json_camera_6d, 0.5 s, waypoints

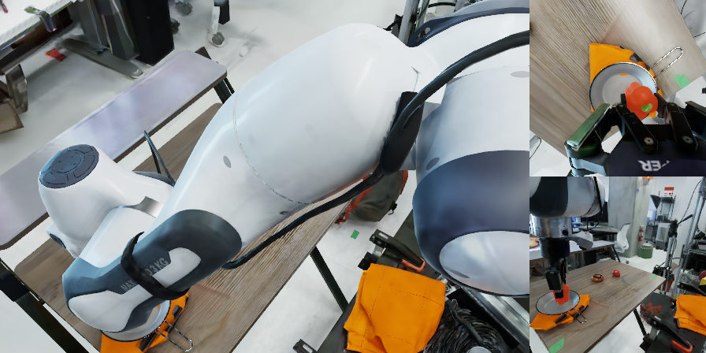R -216 208 781, 1 64 77, 25 74 -62, 47. Camera 830, 0 -64 -77
{"arm": {"position": [-0.216, 0.208, 0.781], "rotation": [0.967, -0.199, 0.159, 0.255, 0.739, -0.624], "gripper": 0.047}}

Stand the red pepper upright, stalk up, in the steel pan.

{"arm": {"position": [-0.221, 0.212, 0.787], "rotation": [0.967, -0.199, 0.158, 0.254, 0.745, -0.616], "gripper": 0.006}}
